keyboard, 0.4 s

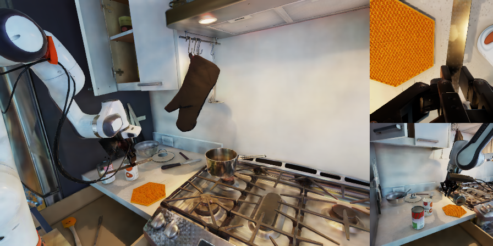R -301 408 844, 7 97 22, -60 -14 79, 16. Camera 563, -2 25 97, 100 8 0

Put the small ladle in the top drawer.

> a45 f20 s36 k2 q23 l4 x16
